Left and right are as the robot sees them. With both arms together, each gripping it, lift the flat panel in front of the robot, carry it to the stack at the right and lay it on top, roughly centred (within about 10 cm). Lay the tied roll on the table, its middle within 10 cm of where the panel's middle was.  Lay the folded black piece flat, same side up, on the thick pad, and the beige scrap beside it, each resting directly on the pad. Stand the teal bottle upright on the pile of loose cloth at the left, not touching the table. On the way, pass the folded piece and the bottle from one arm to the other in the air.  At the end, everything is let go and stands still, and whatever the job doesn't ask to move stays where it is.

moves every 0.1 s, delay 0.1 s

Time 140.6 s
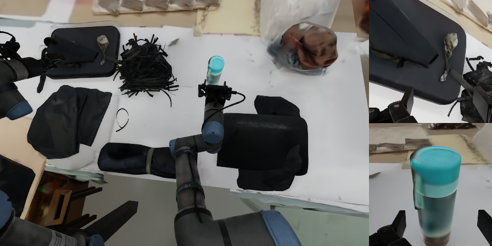C577 R526681347514543589599500484086 L345665366522570568587455518073

R506518536 L540483459516524502510
R507517532 L542485459516525503505
R506514524 L546488460516525503507
R505511519 L549490460516525503500
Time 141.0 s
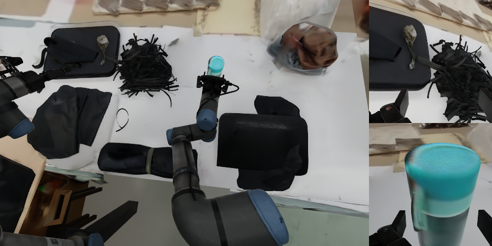C577 R527686359518542589598500480086 L361659351542557571589458481084

R503506510500500500460 L554496462516524503500
R502503504500500500460 L557499463516524503500
R501502500500500500460 L560502465515524503500
R501501500500500500460 L560503465515524502500
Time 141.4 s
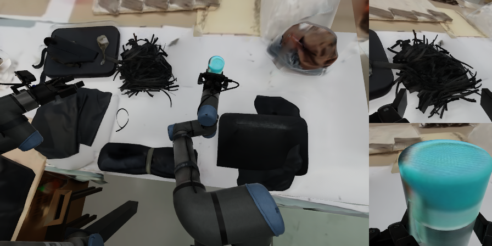C577 R528688363518542589598500480071 L380658337561545565579468447087

R501494500500500500460 L561504466515524503500
R501487500500500500460 L562505466515523502500
R498472496 L560505467514522503500
R496460492 L558505467514522502500
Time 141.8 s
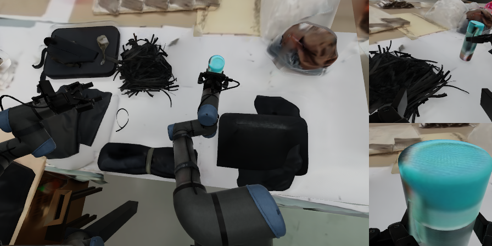C577 R528686363518543589598500480071 L403659325578536552560483422087

R493456487 L548505472512519502500
R492458485 L541503476510516501500
R493468488 L528502484506510501500
R495476491 L520502488505508501500
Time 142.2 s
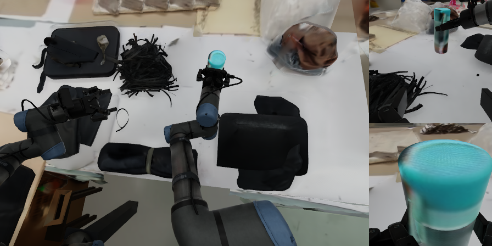C577 R526672359518543589598500480071 L420660316587531537540497409087

R498488496 L509501495502503501500
R499494498 L504500498
R500498500
R500498500
